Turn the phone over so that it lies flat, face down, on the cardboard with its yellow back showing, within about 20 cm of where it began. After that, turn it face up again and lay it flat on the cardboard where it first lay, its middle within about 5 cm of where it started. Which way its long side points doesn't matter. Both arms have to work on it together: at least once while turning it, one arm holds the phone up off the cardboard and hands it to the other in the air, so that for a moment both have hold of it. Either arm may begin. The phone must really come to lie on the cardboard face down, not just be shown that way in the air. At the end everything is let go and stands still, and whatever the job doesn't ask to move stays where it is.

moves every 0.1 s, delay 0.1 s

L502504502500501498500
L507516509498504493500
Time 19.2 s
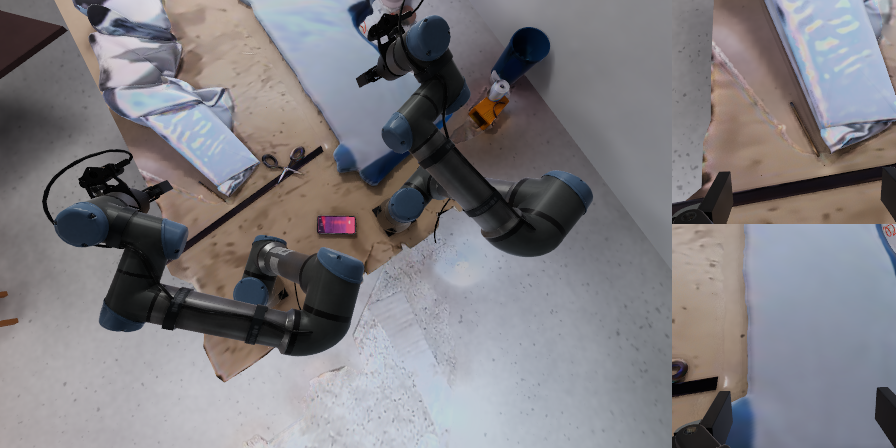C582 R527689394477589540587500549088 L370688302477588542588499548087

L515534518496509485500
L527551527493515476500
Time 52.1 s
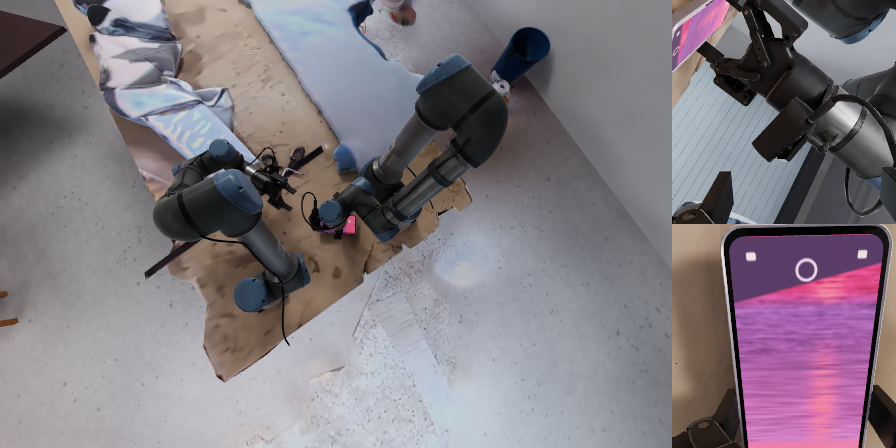C582 R504787294513599502502498600079 L462748308584494446527418551087

R499502498
R499502498
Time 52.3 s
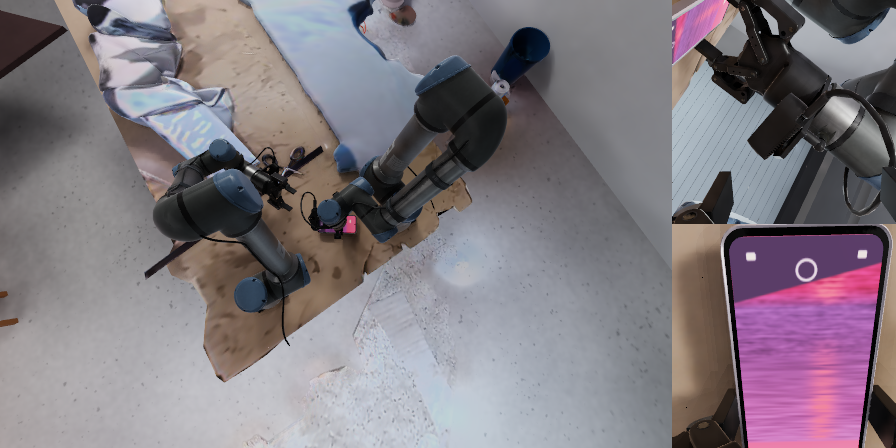C582 R504788294514599501501498600079 L462748308584494446527418551087

R501503499
R500503499
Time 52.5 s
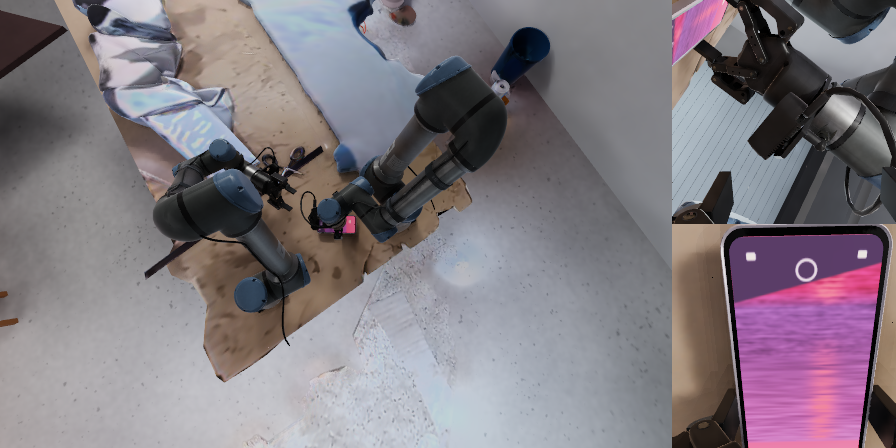C582 R504788294514599500502500600079 L462748308584494446527418551087

R500502499
R500503499
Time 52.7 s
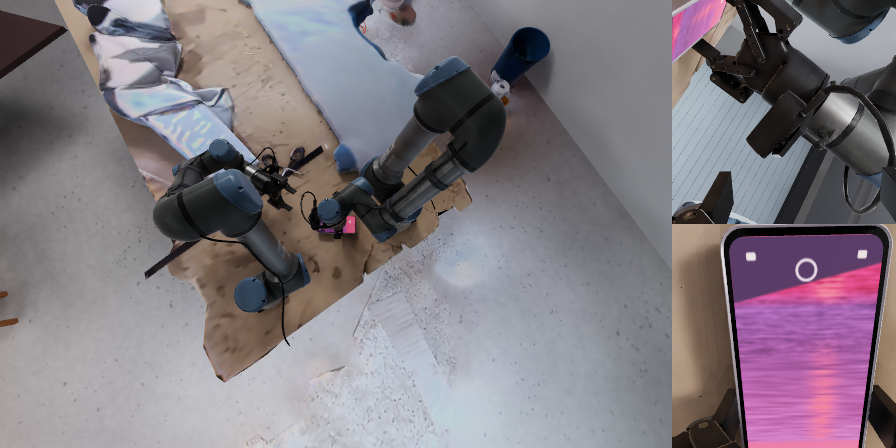C582 R504789294514599500502500600079 L462748308584494446527418551087

R500503499
R500503499
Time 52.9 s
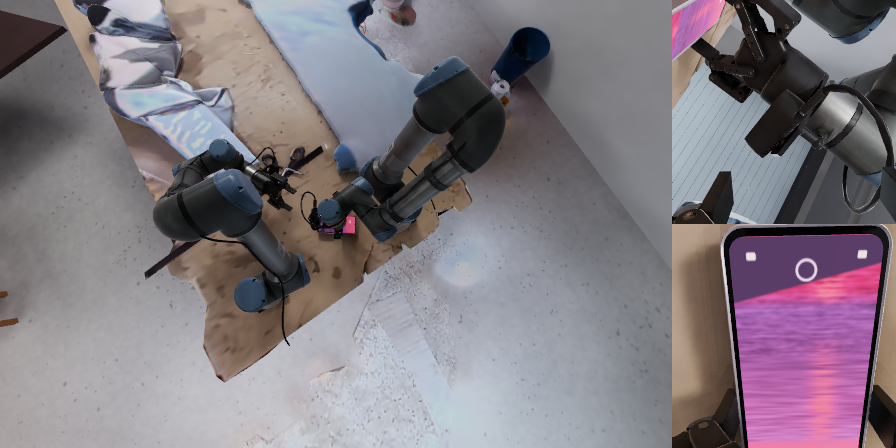C582 R504789294514599500502500600079 L462748308584494446527418551087

R500502499
R500503499
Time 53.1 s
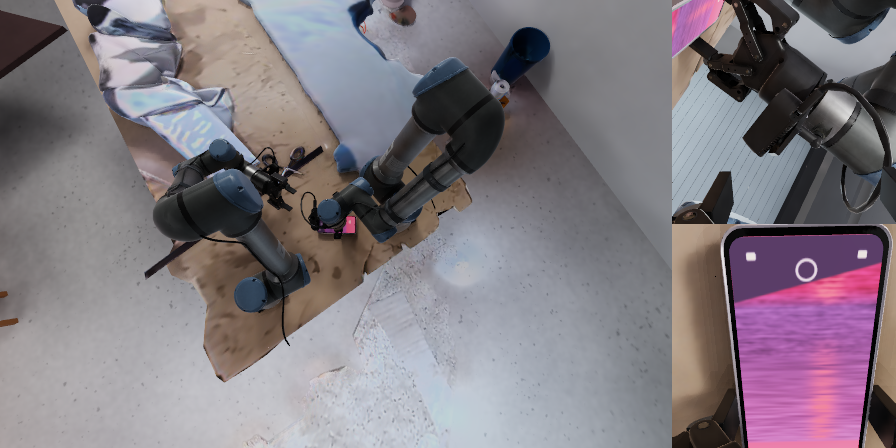C582 R504790294514599500502500600079 L462748308584494446527418551087

R500503499
R500503499
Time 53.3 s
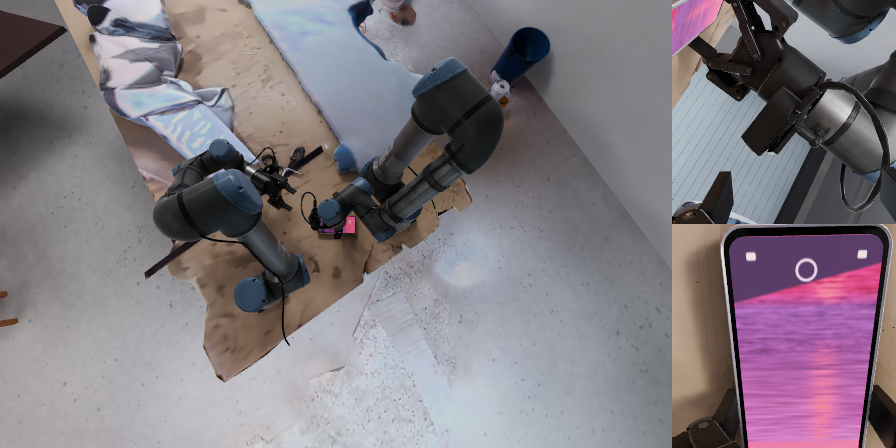C582 R504790294514599500502500600079 L462748308584494446527418551087

R500502499
hold
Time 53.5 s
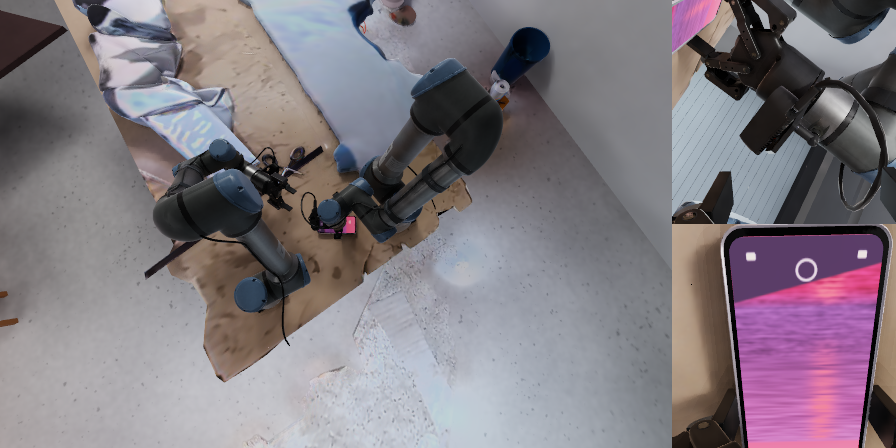C582 R504791294514599500502500600079 L462748308584494446527418551087

hold
hold
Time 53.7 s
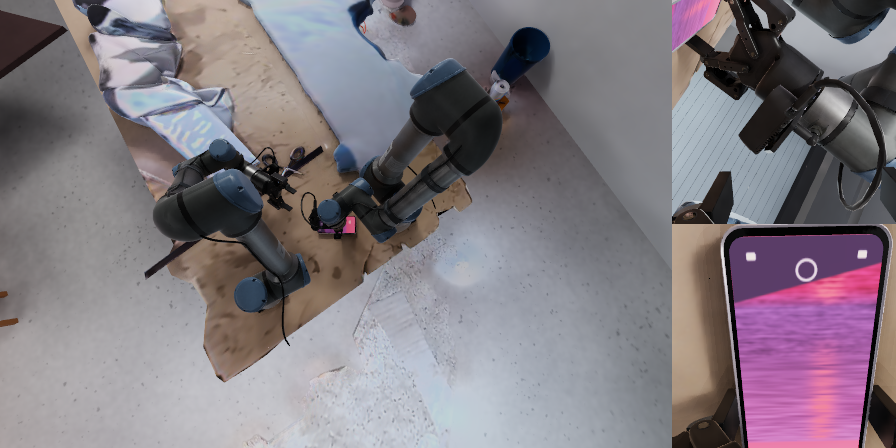C582 R504791294514599500502500600079 L462748308584494446527418551087

hold
R500500499500500499514
R500500500500500499509
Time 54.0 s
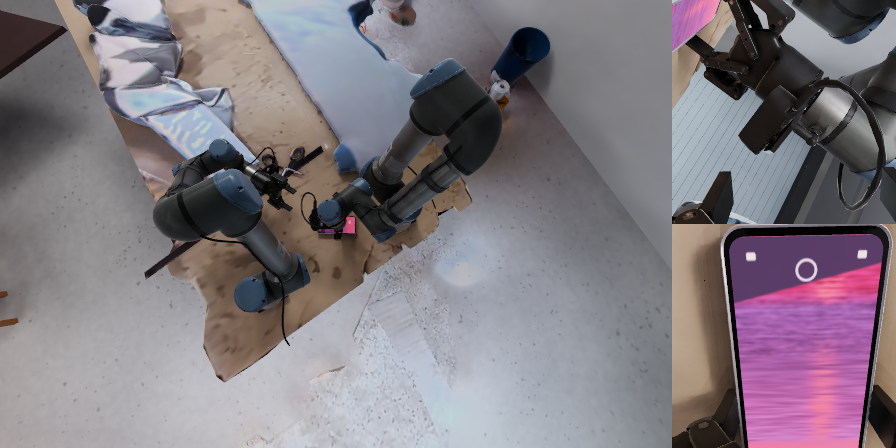C582 R504791294514599500502500600079 L462748308584494446527418551087

R500494500500500499509
R498487500500500500506
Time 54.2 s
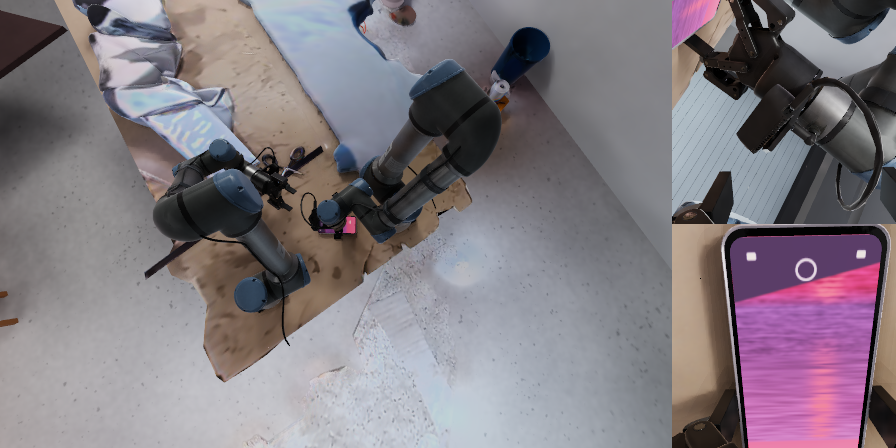C582 R505791294515599500502499600085 L462748308584494446527418551087

R498482499
R499483499
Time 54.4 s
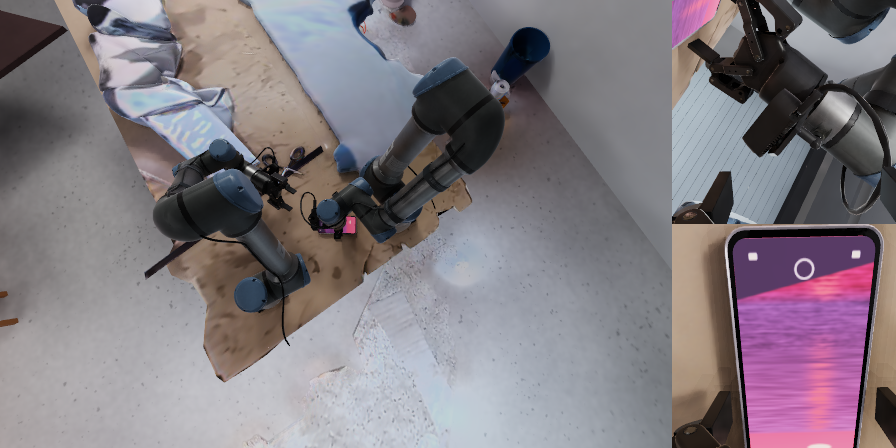C582 R504789294515599500502499600088 L462748308584494446527418551087

R499483499
R499484499
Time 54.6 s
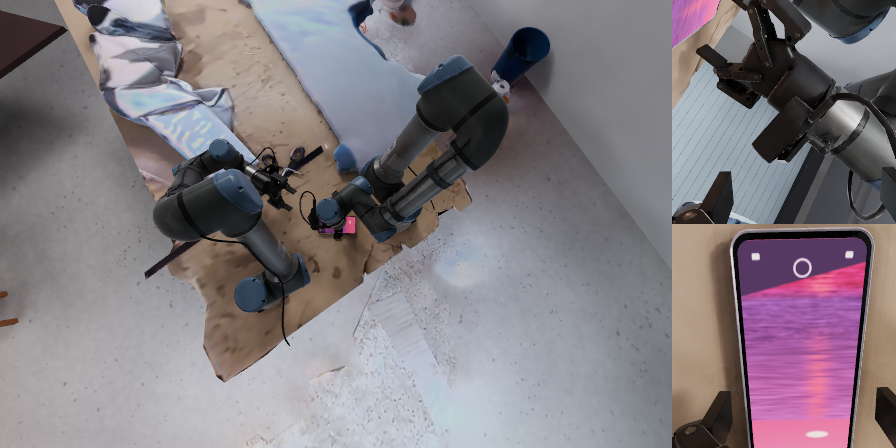C582 R504786294515599500502499600088 L462748308584494446527418551087

R499483500
R499483500
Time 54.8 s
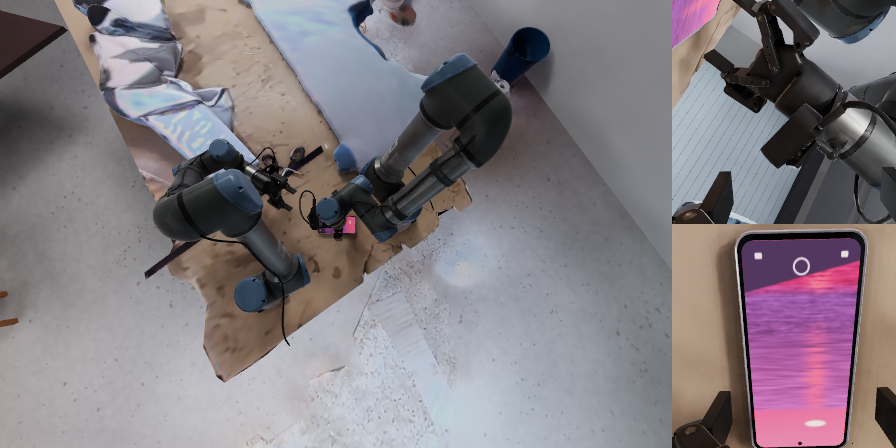C582 R504783294515599500502499600088 L462748308584494446527418551087

R499483500
R499483499
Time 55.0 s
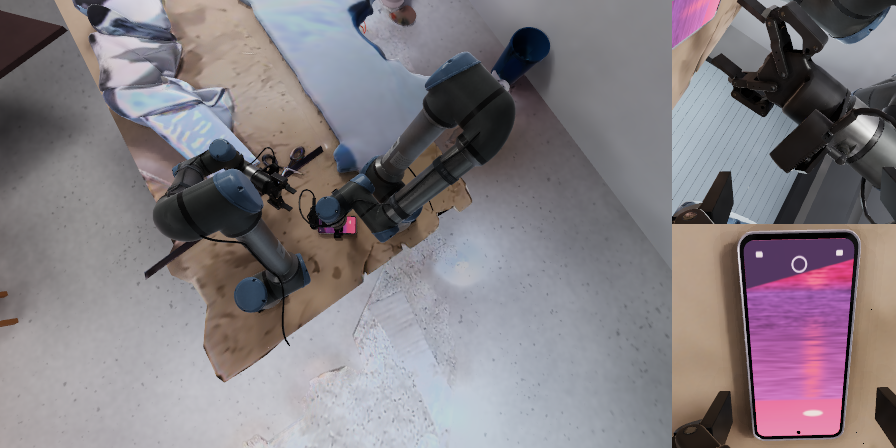C582 R504780294515599500502499600088 L462748308584494446527418551087

R499483500
R499483499
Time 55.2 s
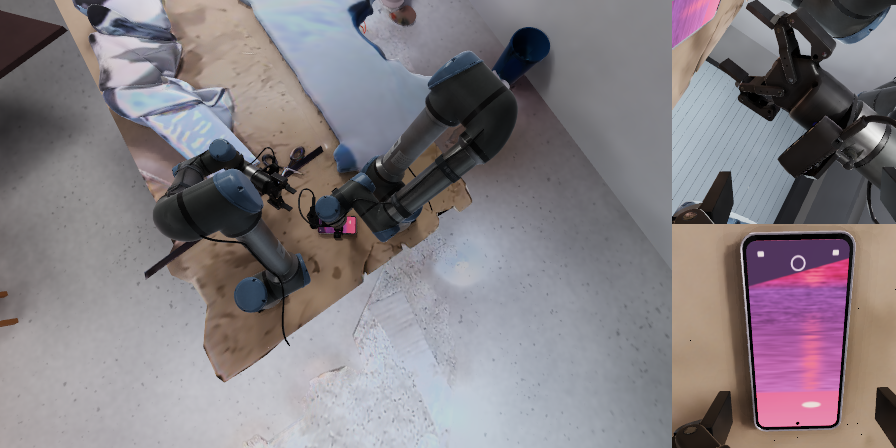C582 R504777294515599500502499600088 L462748308584494446527418551087

R499489499
R499495499
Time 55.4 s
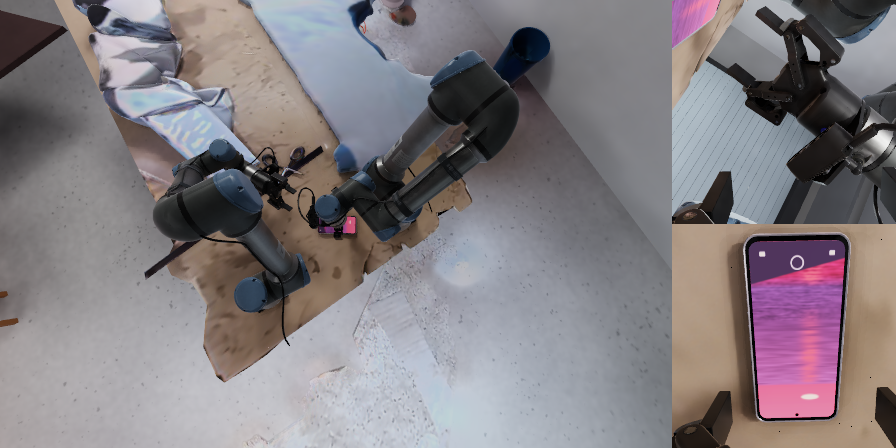C582 R504774294515599500502499600088 L462748308584494446527418551087

hold
hold
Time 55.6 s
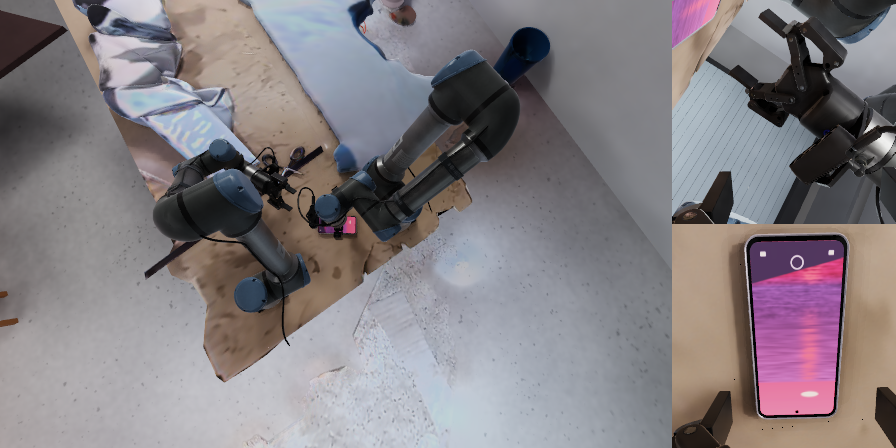C582 R504774294515599500502499600088 L462748308584494446527418551087

hold
hold
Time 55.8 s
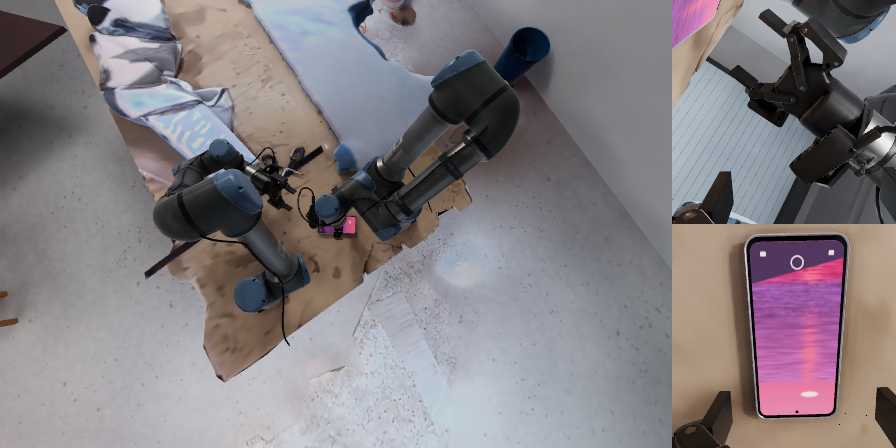C582 R504774294515599500502499600088 L462748308584494446527418551087

hold
hold
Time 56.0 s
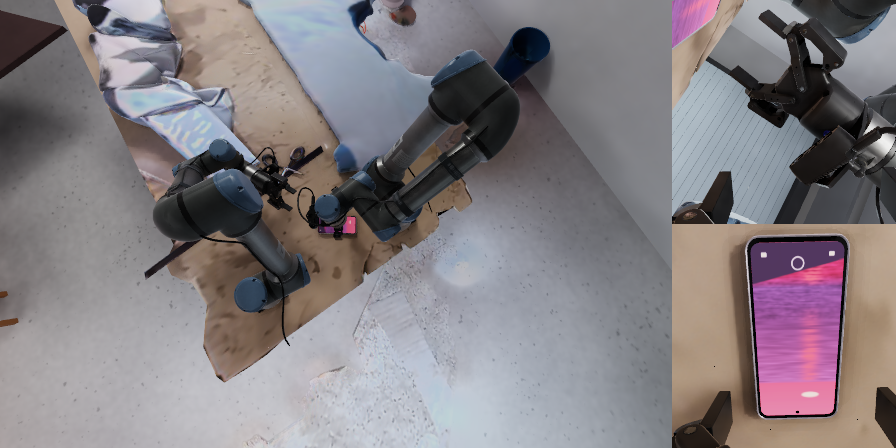C582 R504774294515599500502499600088 L462748308584494446527418551087

hold
hold
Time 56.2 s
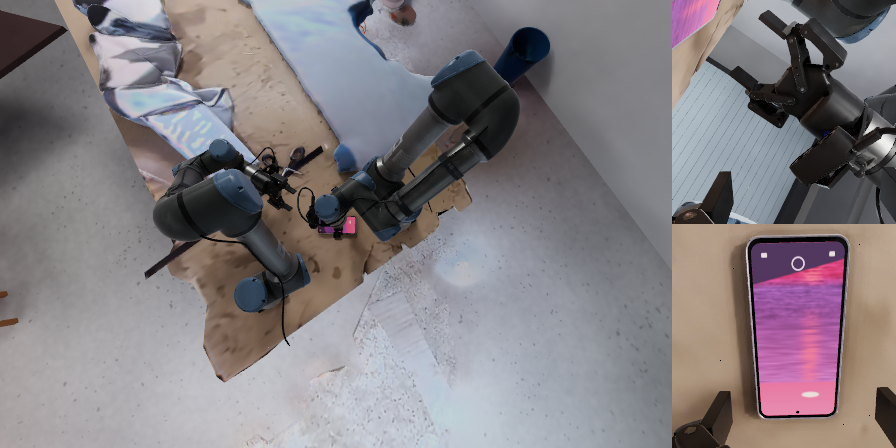C582 R504774294515599500502499600088 L462748308584494446527418551087

hold
hold
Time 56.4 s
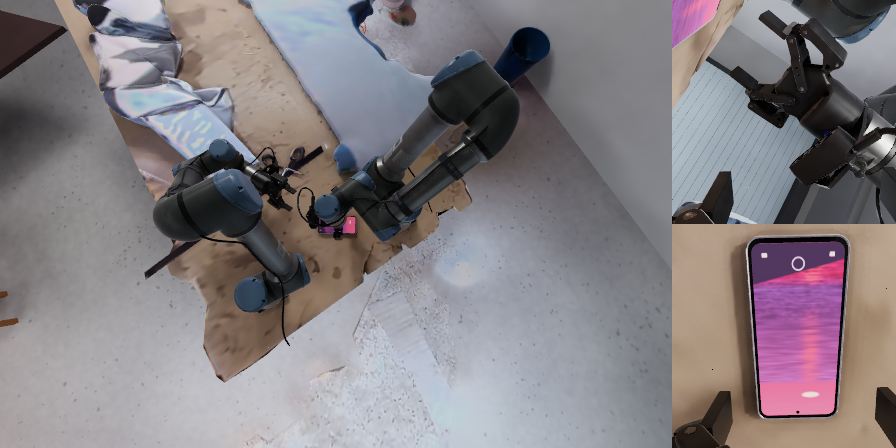C582 R504774294515599500502499600088 L462748308584494446527418551087

hold
hold
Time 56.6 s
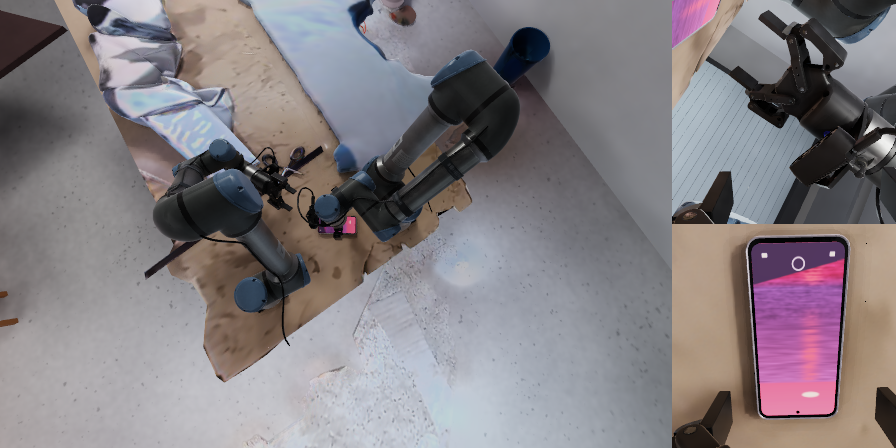C582 R504774294515599500502499600088 L462748308584494446527418551087

done
